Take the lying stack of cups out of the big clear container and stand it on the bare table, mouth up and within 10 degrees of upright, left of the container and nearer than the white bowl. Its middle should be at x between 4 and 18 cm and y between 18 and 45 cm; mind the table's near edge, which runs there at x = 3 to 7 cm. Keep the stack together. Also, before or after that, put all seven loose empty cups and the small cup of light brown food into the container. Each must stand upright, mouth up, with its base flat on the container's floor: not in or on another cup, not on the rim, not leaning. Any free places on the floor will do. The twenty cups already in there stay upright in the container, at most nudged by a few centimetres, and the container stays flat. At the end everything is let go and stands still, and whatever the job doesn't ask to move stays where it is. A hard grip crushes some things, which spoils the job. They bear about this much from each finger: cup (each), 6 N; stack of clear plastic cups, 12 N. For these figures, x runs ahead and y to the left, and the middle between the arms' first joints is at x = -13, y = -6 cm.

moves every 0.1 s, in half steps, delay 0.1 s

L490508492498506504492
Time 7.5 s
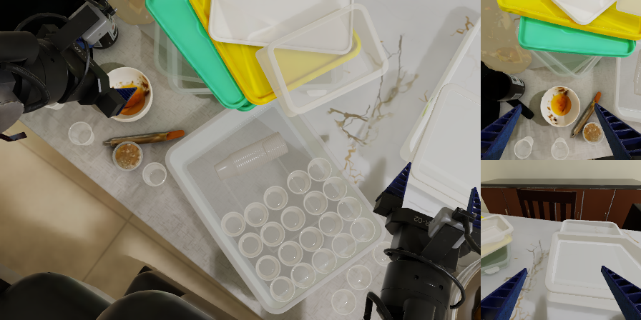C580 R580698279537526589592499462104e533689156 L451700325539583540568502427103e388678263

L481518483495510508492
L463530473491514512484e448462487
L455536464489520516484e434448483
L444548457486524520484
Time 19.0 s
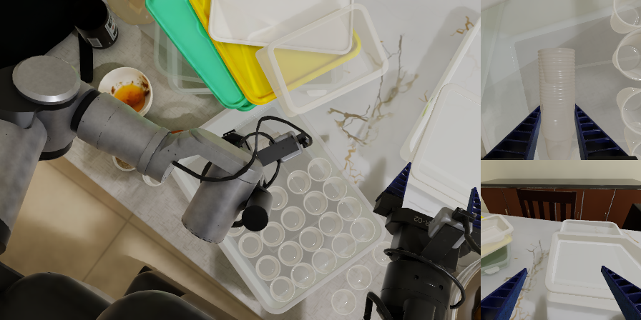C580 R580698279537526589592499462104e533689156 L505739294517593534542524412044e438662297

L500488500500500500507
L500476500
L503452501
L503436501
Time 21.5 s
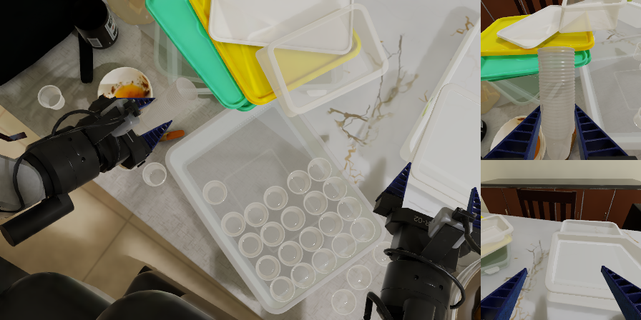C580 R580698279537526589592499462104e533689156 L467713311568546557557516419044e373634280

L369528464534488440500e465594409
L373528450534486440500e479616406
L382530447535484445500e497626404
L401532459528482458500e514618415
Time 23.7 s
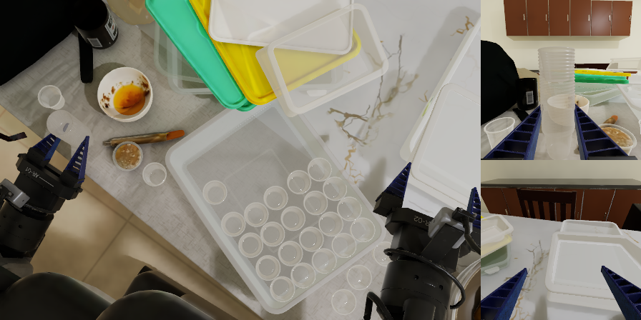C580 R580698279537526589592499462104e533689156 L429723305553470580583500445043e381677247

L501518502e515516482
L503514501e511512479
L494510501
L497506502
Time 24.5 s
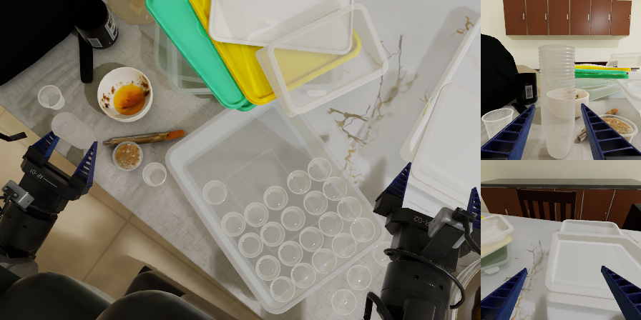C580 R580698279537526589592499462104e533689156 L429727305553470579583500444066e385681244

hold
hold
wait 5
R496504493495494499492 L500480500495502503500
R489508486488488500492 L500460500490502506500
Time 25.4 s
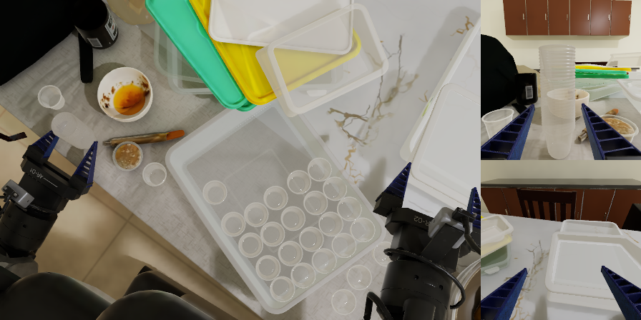C580 R580698279536527589593498463102e534689156 L429726305553470579583500444067e383679245

R485514474481480500484 L500434496483504510507
R481516467476474498484 L502414496479506512507
R478520459470470497484 L511396503473506514508
R472522456466466497484 L521388511469506518505
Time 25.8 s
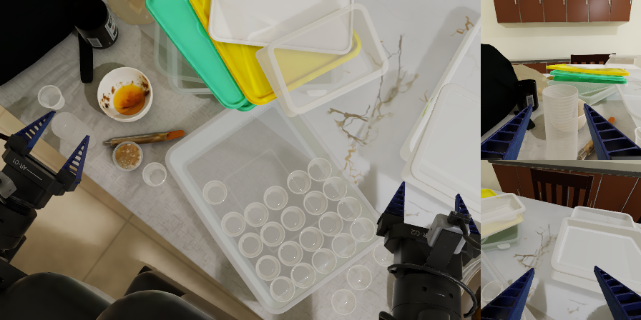C580 R576702274521541589598494479082e548680149 L429712306558486580581502442075e368658251

R472524454463468496484 L550414540466504518500
R471524452463468496484 L577450566466502518500
R468526449460470498489 L588472578472502516500
R468526447460474498494 L591486583476500514500
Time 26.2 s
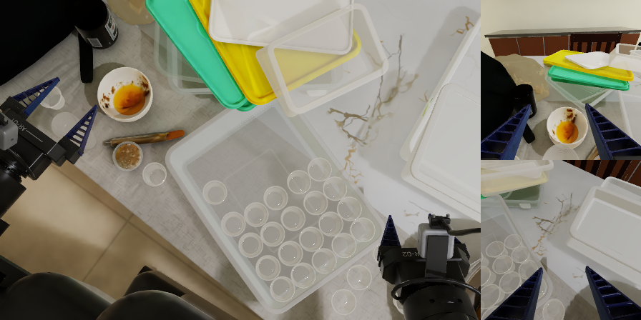C580 R569708263501565576600492505059e567665146 L438699317558516580581500441078e365630267

R465528444458480499500 L589492584474498515500
R462534439453486500500 L589494584472498519500
R457534439452496498500 L564504564468498521500
R457536439452504498500 L546514550462496522500
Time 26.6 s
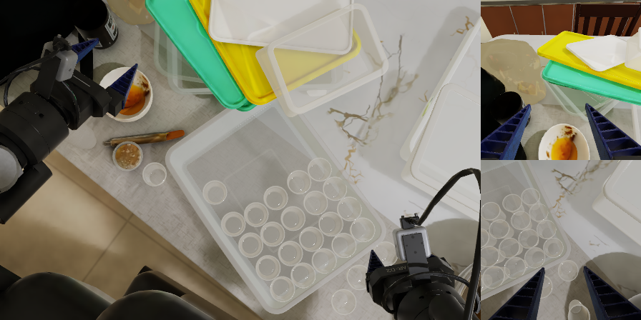C580 R561715250494587550598497519056e577657154 L452701334550541576583500445078e370624277

R462548452461504497500 L515524526459492525492
R470560462468502498500 L493534509456488524492
R484558477481502500500 L474538492459488522490
R493548492 L464538482464490521494
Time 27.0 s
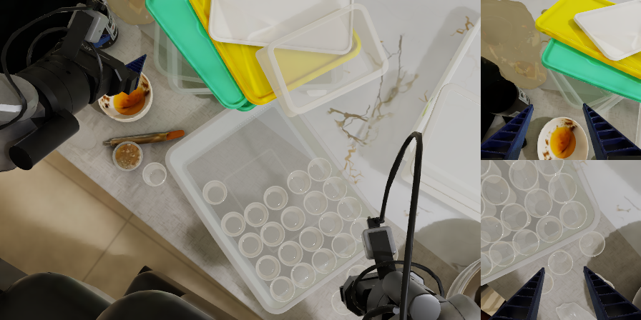C580 R555726240496597525599500516056e579661166 L453708337537568563587499451070e375621283

R498526497 L470524488479494515495
R498508497e506492499 L474518492486494508500
Re508488502 L484510496493498504500
L494502501
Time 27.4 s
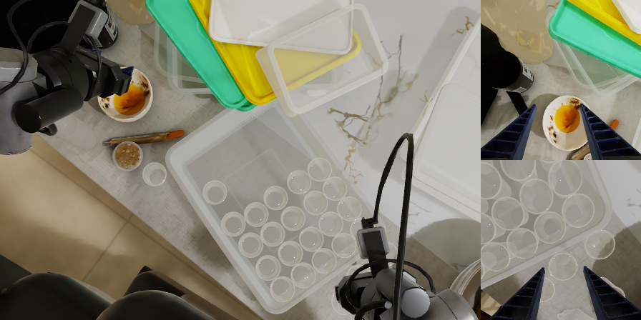C580 R554730239496597524599500516056e578663166 L447714334527581553589499455064e376619284

hold
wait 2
R497516499500500500495
R496532498500500500495
R495534496498500501495
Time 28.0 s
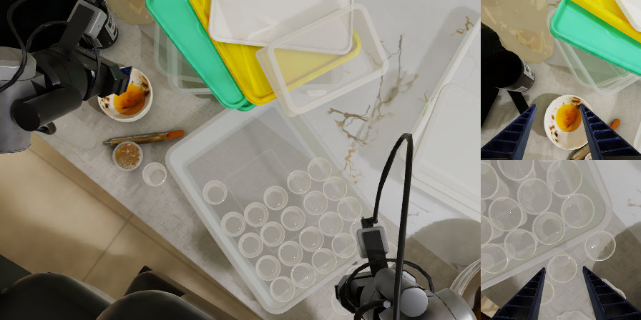C580 R554732240496597524599500516052e578663166 L447714334527581552589499455064e376618284

R498526497
R500514500500500500495
R499506498500500500495
R500502500502498499495
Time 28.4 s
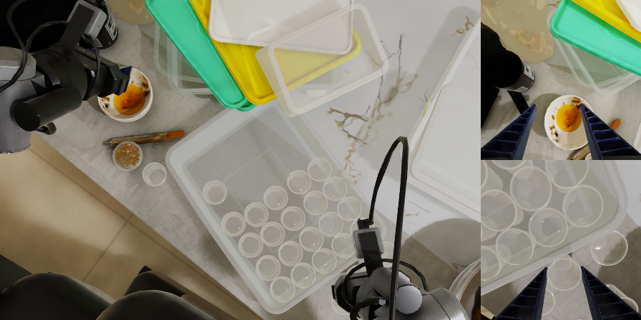C580 R554736239496597524599500515048e577665166 L447714334527581552589500455064e376618284

R500500500500498500495
R499500498500500500495
R502500499500500500495
hold
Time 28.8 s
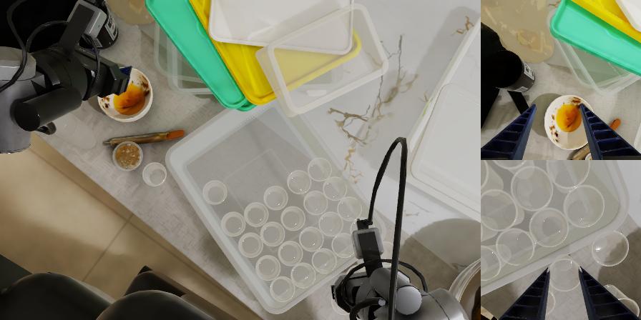C580 R554737239496597524599500516041e577665165 L447714334527581552589500455064e376618284

hold
hold
R500484500
R502468499
R502440503
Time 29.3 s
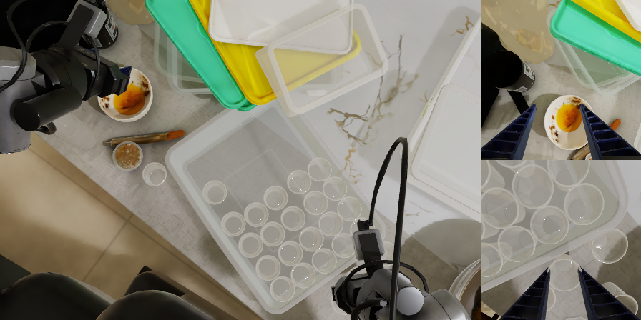C580 R554736238495597523599501516040e577664165 L447714334527581552589500455064e376618284

R499420503
R501416506
R503422505
R503456505e519466512
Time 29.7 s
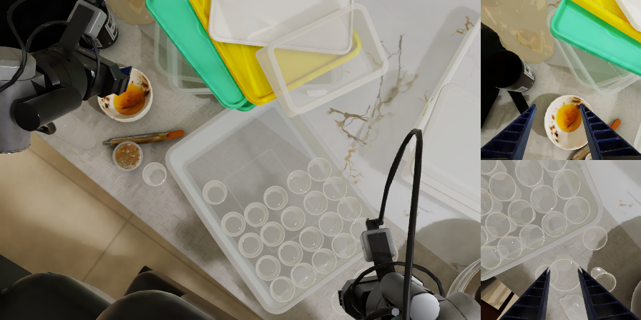C580 R554720238495597523599501516040e582658168 L447714334527581552589500455064e376618284

R501486506e510480506
hold
hold
hold
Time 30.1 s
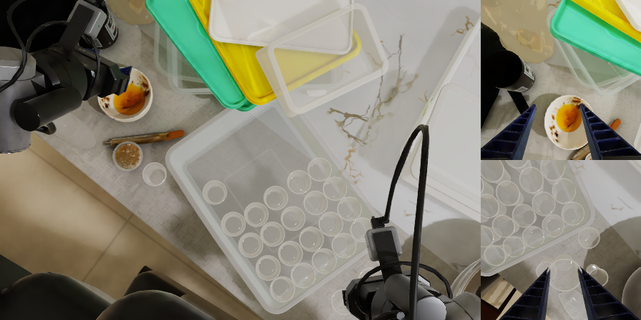C580 R554716239496597524599500516040e584655170 L447714334527581552589500455064e376618284

R486500511
R474500523500496500500
R456500540502494499500
R444500550502494499500e501506588
R427498564500492500500e495502612
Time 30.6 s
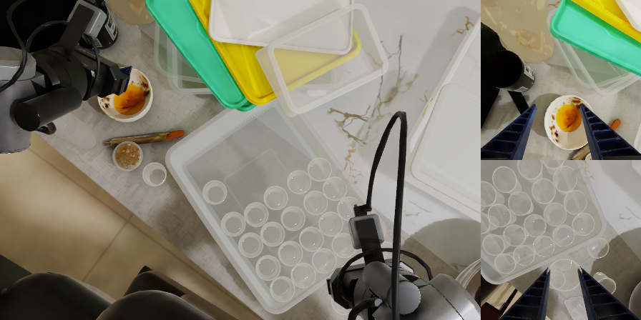C580 R549716243496597524598500517040e583659177 L447714334527581552589500455064e376618284

R420498573499490498500
R415500576500488500500
R417500575500490500500
R417500575501492497500e456482614
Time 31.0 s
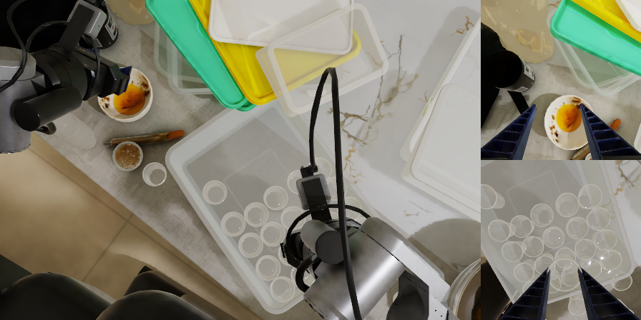C580 R529716259493597523597501525040e576662204 L447714334527581552589500455064e376618284

R415500576501492497500e455466608
R418500577499490498500
R415500576500490500500
R418504574500490500500
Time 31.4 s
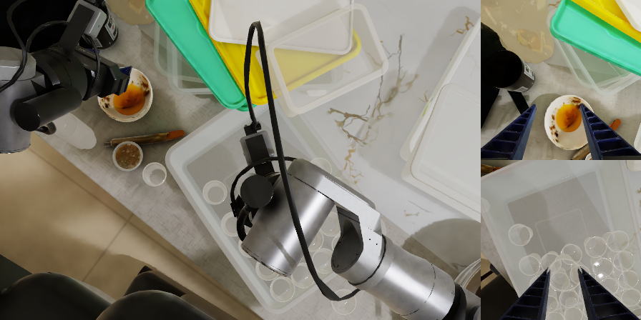C580 R511716275492597523595500531040e565659225 L447714334527581552589500455064e376618284

R420508573500492500500e431464571
R444536554e450472548
R469560537501498497500
R489570516
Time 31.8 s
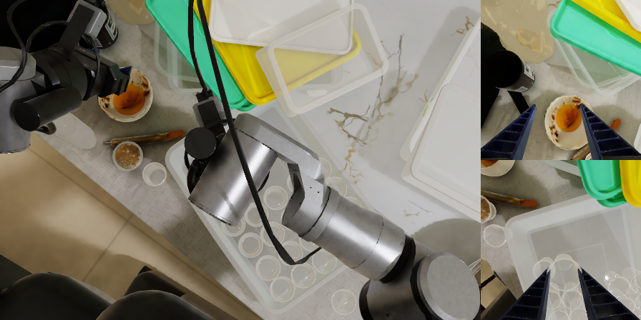C580 R496721288490597523593501536040e552655237 L447714334527581552589500455064e376618284

R498566504
R503554498
R501542497
R500526500
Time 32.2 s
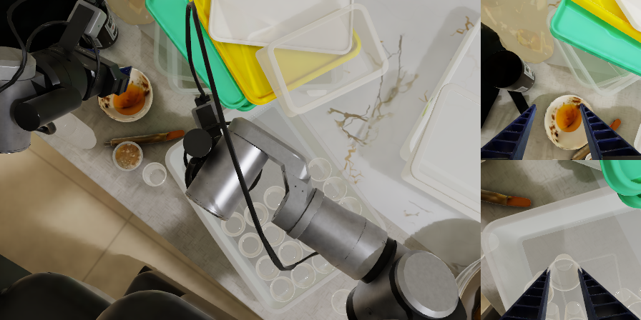C580 R495733289491597522593501536040e549659236 L447714334527581552589500455064e376618284

R500516500
R501506502502498499510e500492504
R500504500500498500510e503490505
R503500501500500500506
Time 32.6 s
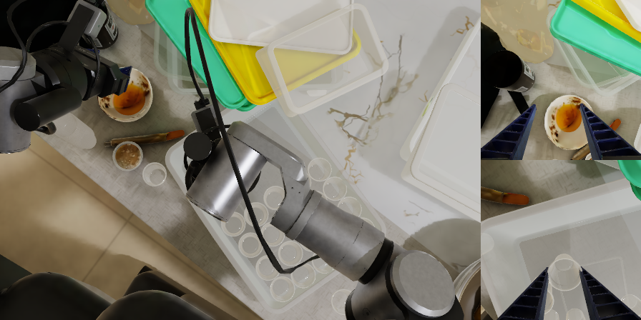C580 R495736289491597522593500537046e549660236 L447714334527581552589500455064e376618284

hold
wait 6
R500480500
R500460500
R508436498500498500506
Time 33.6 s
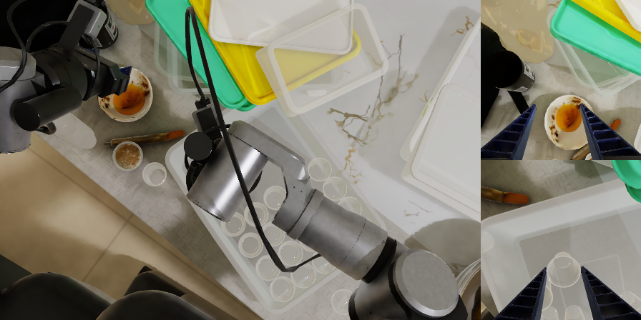C580 R495733289491597522593500537049e550658236 L447714334527581552589500455064e376618284

R520424490500498500506
R554444473504492502500
R584468453505488501500
R597490440504488502500
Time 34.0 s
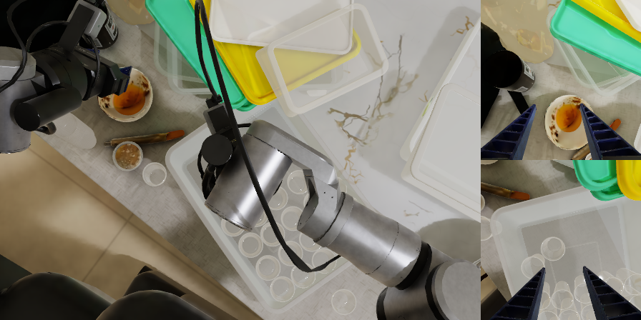C580 R504721285490597523591500540054e560653232 L447714334527581552589500455064e376618284

R593496440503484505500
R596500438502486503500
R595500441504488502500
R595500441504488502500
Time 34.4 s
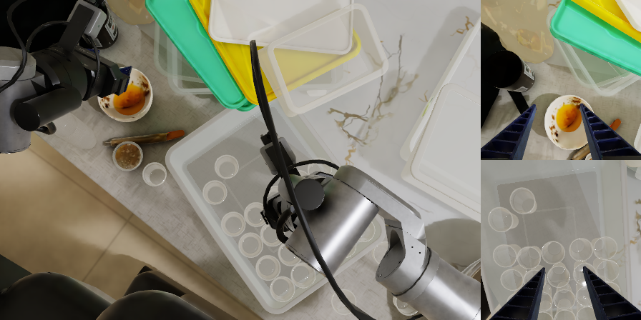C580 R525720273486596525587500550054e578650213 L447714334527581552589500455064e376618284

R597500440502488503500
R598500442502488503500e538470387
R599500444504488502500e525466390
R598500442504488502500
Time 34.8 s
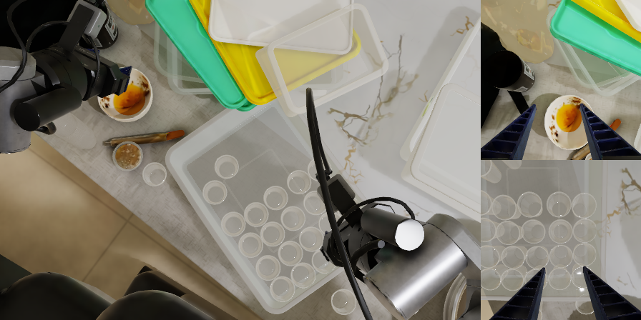C580 R546720260481595525581500559054e588643190 L447714334527581552589500455064e376618284

R601502442503490501500
R582524454501494502500
R561546466501496502500
R530548480
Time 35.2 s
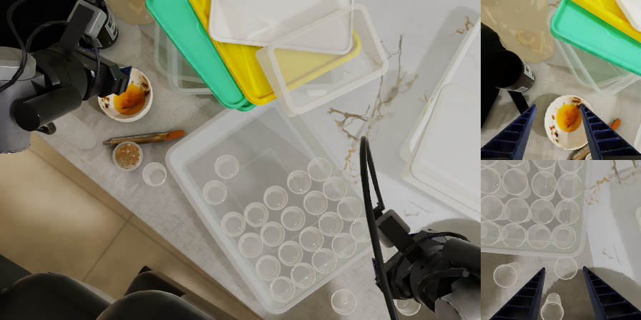C580 R563722251478594526576500565054e590634174 L447714334527581552589500455064e376618284

R513544490
R501526497
R501510497
hold
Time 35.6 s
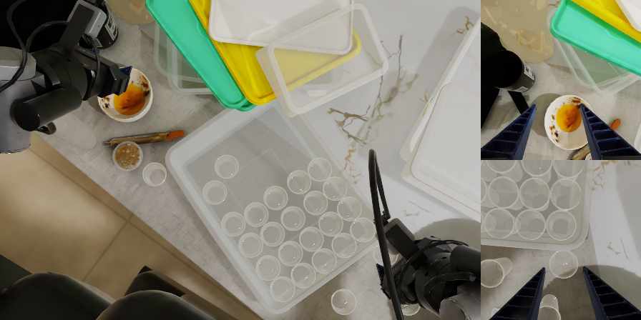C580 R566730248477594526576500566054e590637173 L447714334527581552589500455064e376618284

hold
R497506502
R493510504
R493518504500500500495
R498524504500500500495
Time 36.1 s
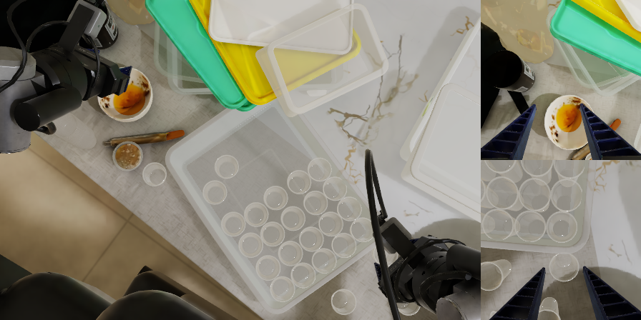C580 R566732249478594526575500566053e590638173 L447714334527581552589500455064e376618284

R498526501
R499524498
R499514498500500500495
R499506498500500500495
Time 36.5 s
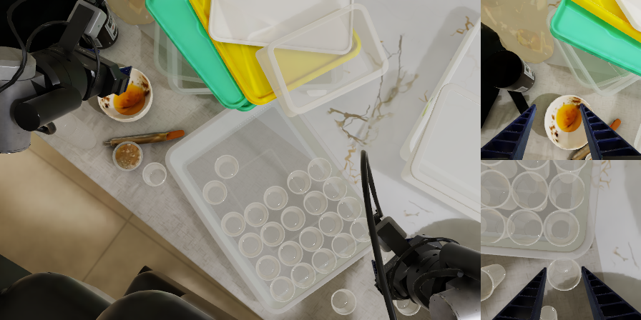C580 R565736249478594526575500566049e589641174 L447714334527581552589500455064e376618284

R500502500500500500495
R500502500500500500495
R500502500500500500495
R499500498498500501495
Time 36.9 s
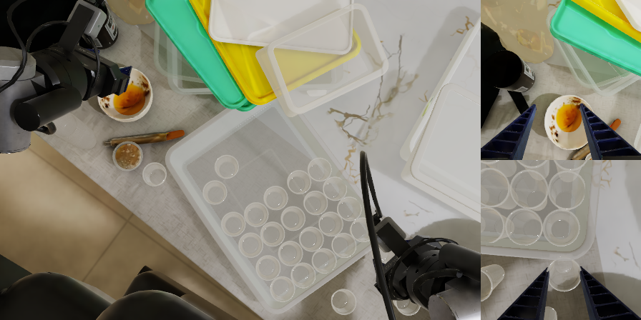C580 R566736249478594526575500566042e589642174 L447714334527581552589500455064e376618284

hold
hold
hold
R502498496
R505494492
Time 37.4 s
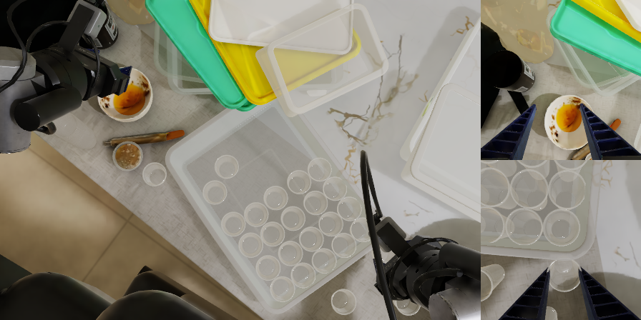C580 R565736249477594526575500566041e589641174 L447714334527581552589500455064e376618284

R507486491
R504478495
R502452499
R501426502
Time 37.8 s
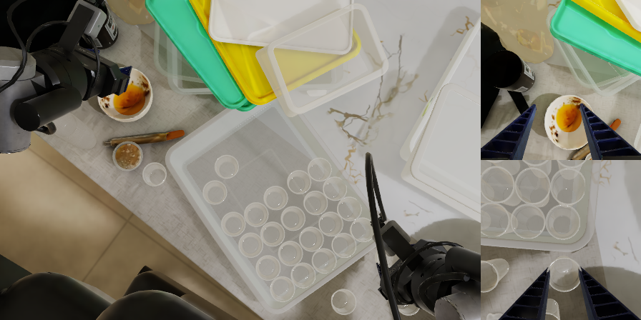C580 R566733247477594525575501566041e590638173 L447714334527581552589500455064e376618284

R501412506
R500412504
R501448506
R501484506
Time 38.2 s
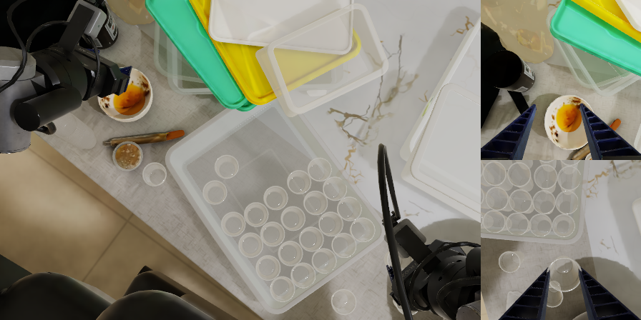C580 R566718247477594525575501566041e590630171 L447714334527581552589500455064e376618284

hold
hold
R484498512
R469498523502504499500
R447498541502506499500
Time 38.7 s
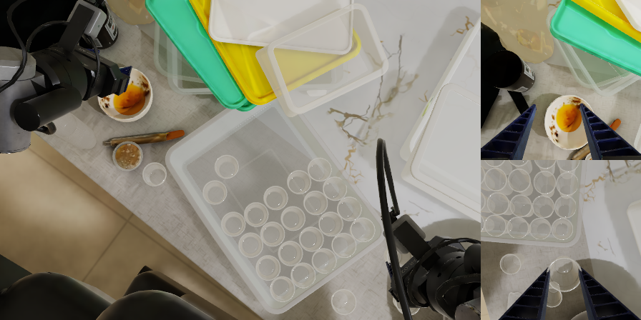C580 R566716248478594525576501565041e591629172 L447714334527581552589500455064e376618284

R433498551500506500500
R414496567501506502500
R405498575500508500500
R398496579502510499500
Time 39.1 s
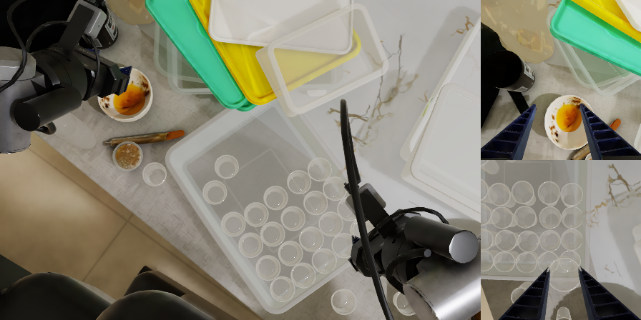C580 R552716259479594527580500560041e590638184 L447714334527581552589500455064e376618284

R399496581502510499500
R400498578500510500500e443550611
R403498579500510500500e433544607
R401498580501512502500
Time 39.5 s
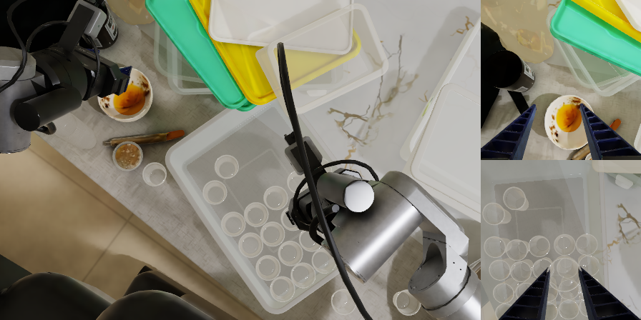C580 R528716278482594529585500552041e579650211 L447714334527581552589500455064e376618284

R404498581502512499500
R406500577501510497500
R406502577500510500500
R429530561500510500500
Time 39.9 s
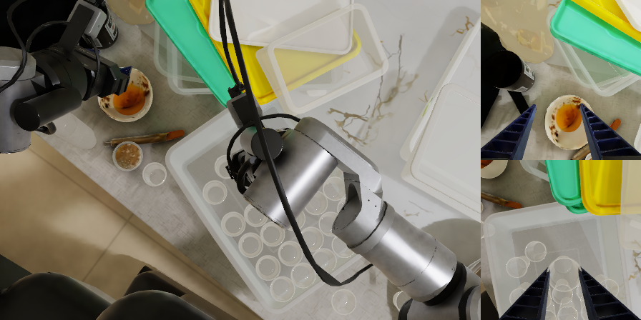C580 R506716294484594531589500545041e563654230 L447714334527581552589500455064e376618284

R450556546500508500500
R479570519
R496570505
R503558498
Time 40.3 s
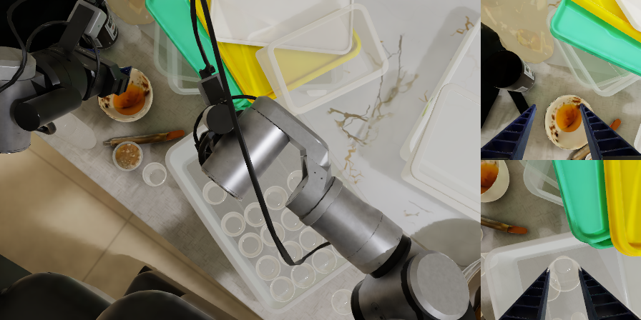C580 R497727302485594532591501541041e550657237 L447714334527581552589500455064e376618284

R501546497
R500530500
R502518499
R501506502500500500509
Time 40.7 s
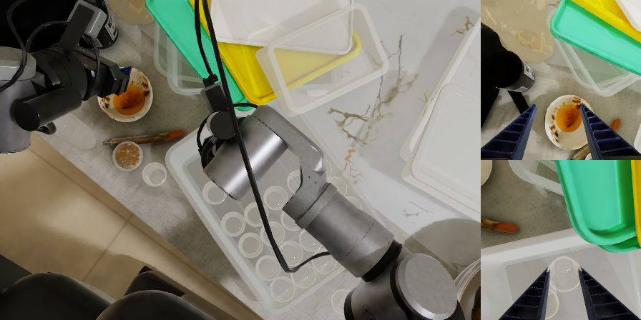C580 R497735302485594531591501541041e549661235 L447714334527581552589500455064e376618284

R501502502499500498509
R500500500500500500506
hold
hold
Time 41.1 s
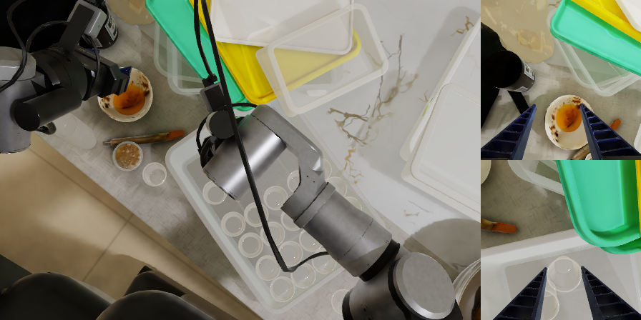C580 R497735302486594531591501541049e549661235 L447714334527581552589500455064e376618284

hold
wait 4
R500480500
R500460500
R507434491503498501506
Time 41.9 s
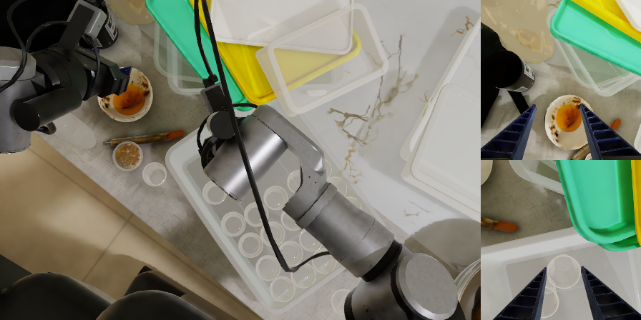C580 R498733301486594531591501541049e550660235 L447714334527581552589500455064e376618284

R516420479503498501506
R536442444507494503500
R554470414511488507500
R563494395509488507500
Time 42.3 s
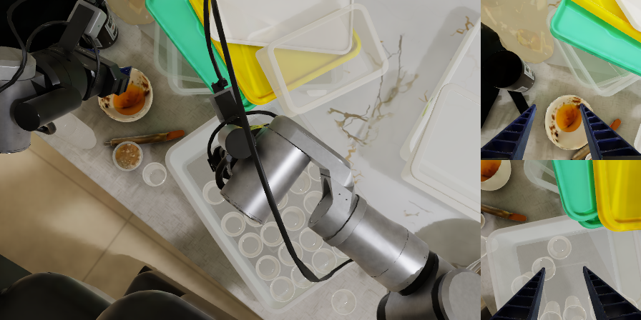C580 R504721293483593534590501544054e561656229 L447714334527581552589500455064e376618284

R560496397511488507500
R560498397511486507500
R562498396511488507500
R563498398510490508500
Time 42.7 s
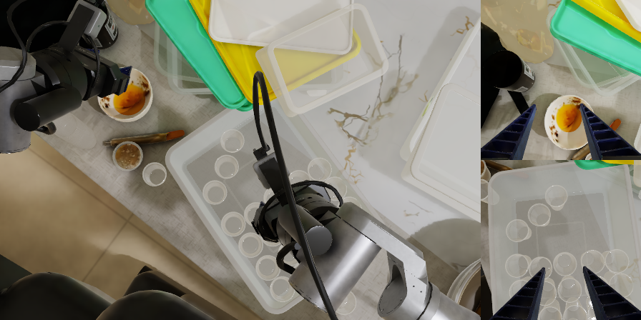C580 R516720274476589538586501551054e579656207 L447714334527581552589500455064e376618284

R562500396509488507500
R563500395509488507500e524418344
R565500394509490507500e508392356
R567502397509492507500
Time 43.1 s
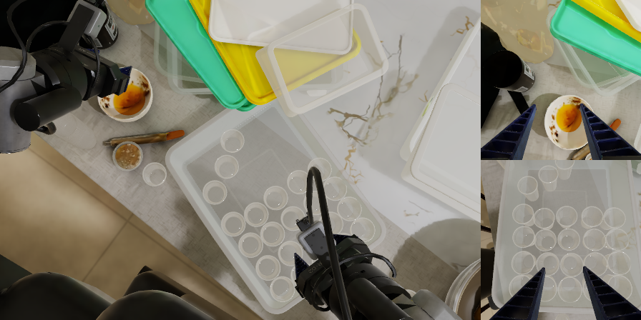C580 R530720253467584543580501560054e589643174 L447714334527581552589500455064e376618284

R566504396509492507500
R557528415505494504500
R549550434501498502500
R525550464
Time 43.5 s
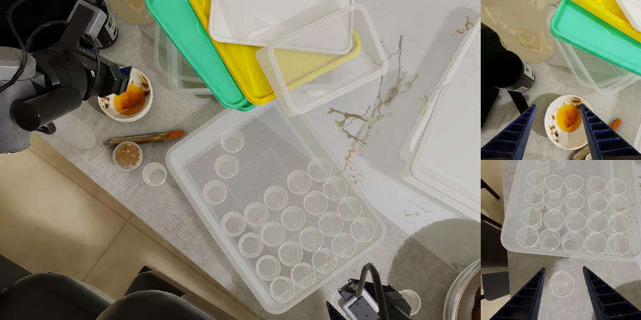C580 R542721234460579546575499566054e586618156 L447714334527581552589500455064e376618284

R514548485
R501526497
R501510497
R500502500
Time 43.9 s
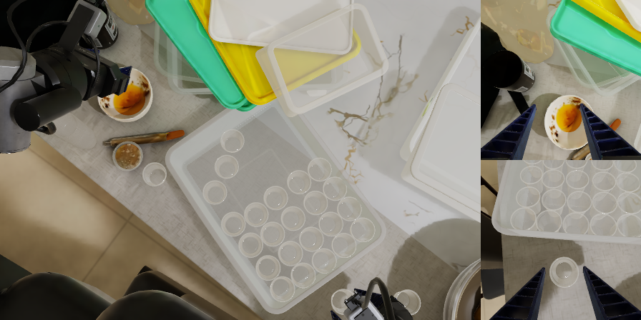C580 R545730229460579546575500566054e586622155 L447714334527581552589500455064e376618284

R500500500
hold
R500516500501500502495
R498532501501500502495
R499532498
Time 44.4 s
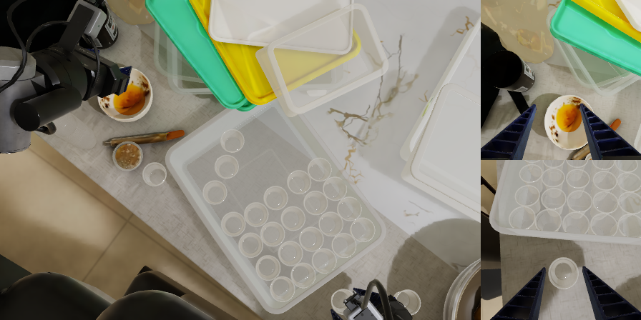C580 R545732229459579547575499566052e586623155 L447714334527581552589500455064e376618284

R501524497
R502514499500500500495
R502504499500500500495
R500500500500500500495
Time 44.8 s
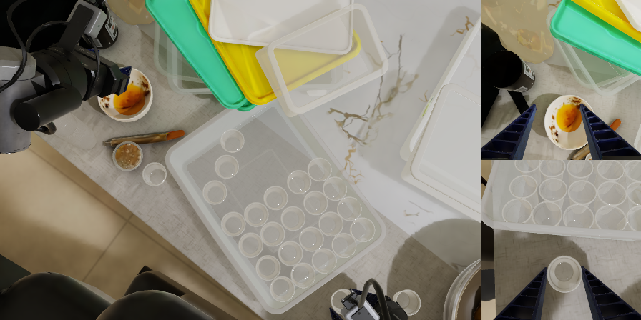C580 R545736229459578547575500566047e586628155 L447714334527581552589500455064e376618284

R500500500500500500495
R500500500500500500495
R500500500500500500495
hold
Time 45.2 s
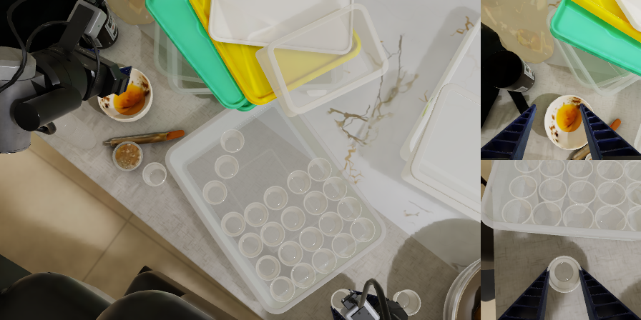C580 R545736229459578547575500566041e586628155 L447714334527581552589500455064e376618284

hold
hold
R500484500
R500468500
R499440503
